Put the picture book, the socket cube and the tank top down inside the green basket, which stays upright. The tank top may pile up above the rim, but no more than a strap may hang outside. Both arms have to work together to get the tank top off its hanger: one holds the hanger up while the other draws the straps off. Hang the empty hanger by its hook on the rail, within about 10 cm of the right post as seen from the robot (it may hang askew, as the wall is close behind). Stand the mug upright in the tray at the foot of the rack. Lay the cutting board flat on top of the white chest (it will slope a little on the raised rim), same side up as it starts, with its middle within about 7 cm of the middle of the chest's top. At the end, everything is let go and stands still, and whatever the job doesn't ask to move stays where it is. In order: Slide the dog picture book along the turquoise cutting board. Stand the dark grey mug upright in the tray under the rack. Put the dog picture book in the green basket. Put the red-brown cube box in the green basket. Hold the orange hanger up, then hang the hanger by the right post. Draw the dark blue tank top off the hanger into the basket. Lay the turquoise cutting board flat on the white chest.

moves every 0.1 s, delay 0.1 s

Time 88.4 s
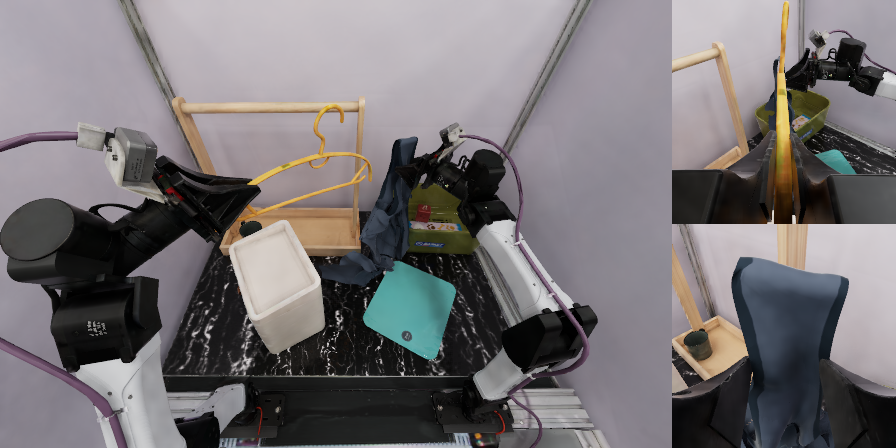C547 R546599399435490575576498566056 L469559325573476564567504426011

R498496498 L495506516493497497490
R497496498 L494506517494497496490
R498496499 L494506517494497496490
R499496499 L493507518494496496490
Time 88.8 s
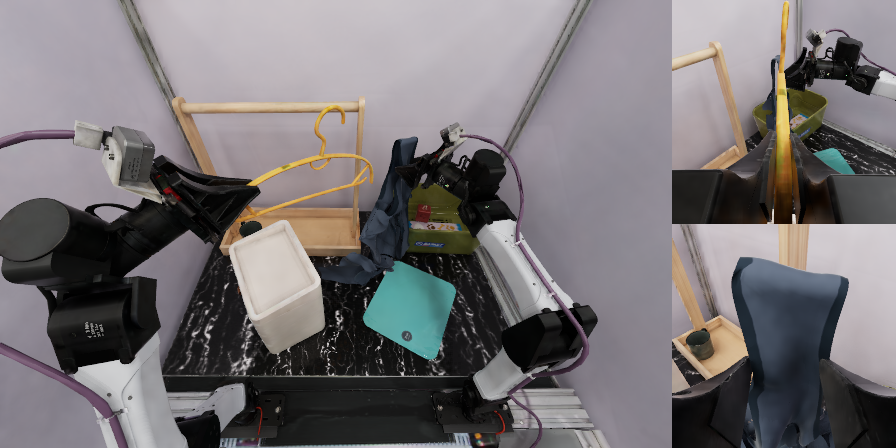C547 R545599399434489574575499567056 L469559325573477564566503425011

R500497500 L494506518495496497490
L494506517495496497490
L495505514496497498490
L497504508497498499490
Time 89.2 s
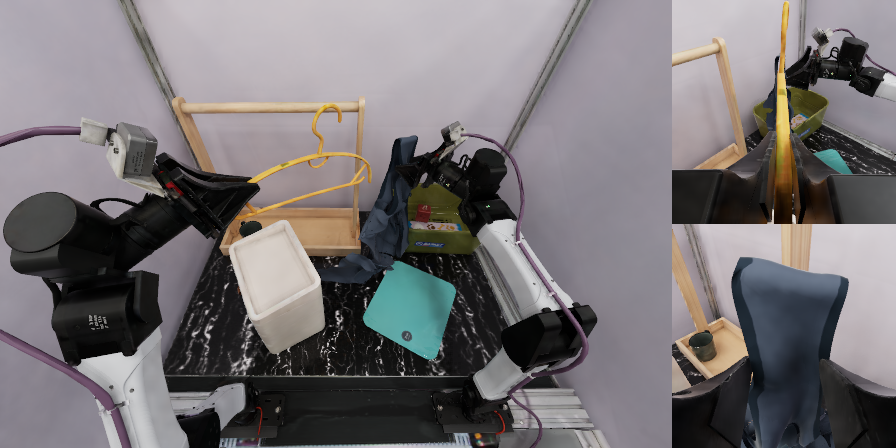C547 R545598399433488573574499567056 L467560329571478567568498427011

hold
L500499496
L501498495
L501498495
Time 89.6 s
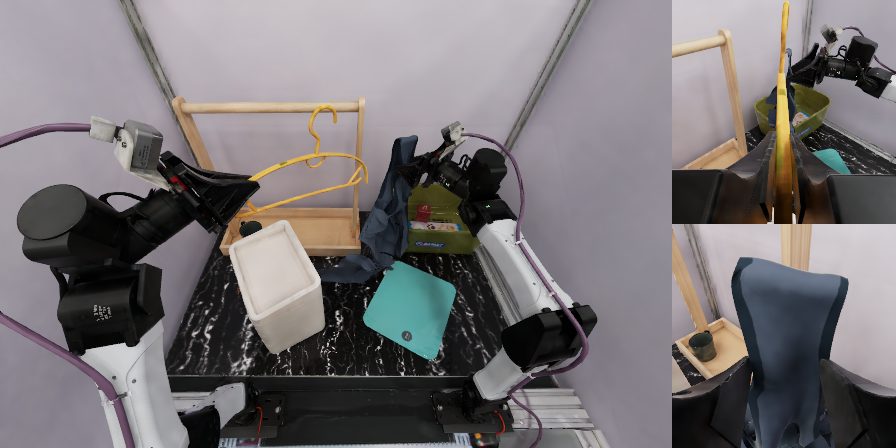C547 R545598399433488573574499567056 L467561331570479568569496428011

L501498497
L501498497
L501498498
L501498497
L501498497
L501498496
L501498497
L501498497
L501499498
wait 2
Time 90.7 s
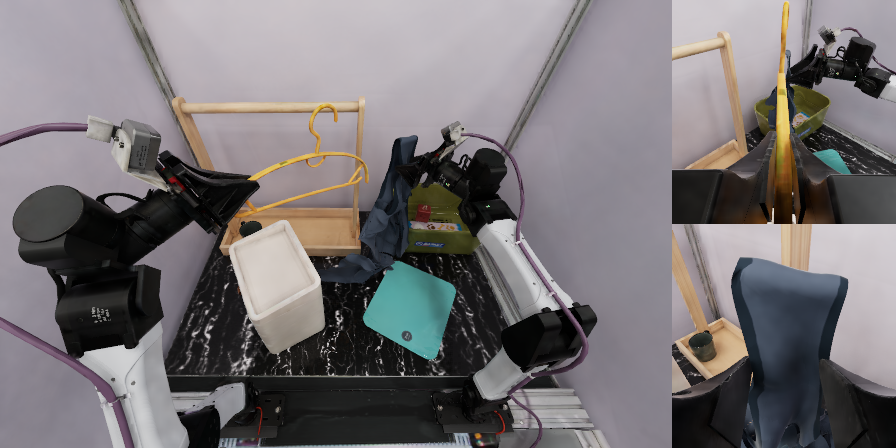C547 R545598399433488573574499567056 L467561330570478568569497427011

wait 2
L501510504502494498490
L502520507504489497490
R505483493508505498490 L503528510505484496490
R509465486516509495490 L498523513509479496490
